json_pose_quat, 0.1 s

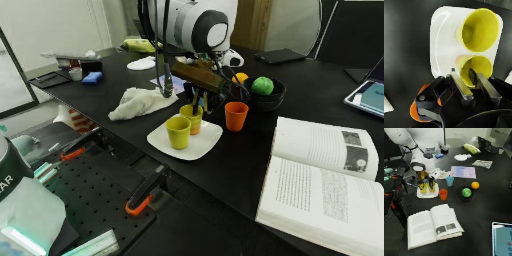R 510 47 86, -3 14 -99, -16 98 14, 37. Camera 48 -314 452, 61 53 -59, 64 -76 -1
{"arm": {"position": [0.510, 0.047, 0.086], "rotation": [0.008, 0.080, -0.994, -0.072], "gripper": 0.037}}

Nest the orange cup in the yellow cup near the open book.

{"arm": {"position": [0.523, 0.034, 0.120], "rotation": [0.009, 0.080, -0.994, -0.077], "gripper": 0.036}}
